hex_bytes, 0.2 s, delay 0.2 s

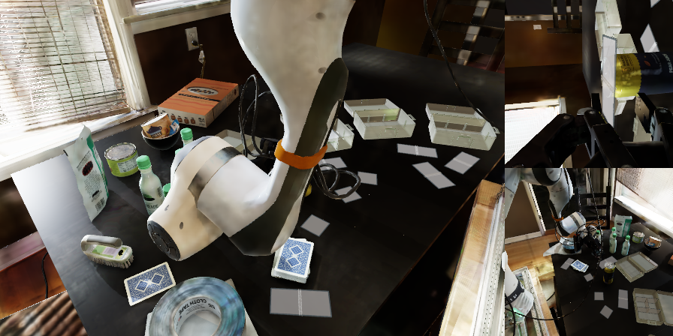R 58 395 563, 56 17 81, -11 99 -13, 39. Camera 546, -2 60 80, 100 3 0

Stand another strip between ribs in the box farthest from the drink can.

80480080680B80D8008C5
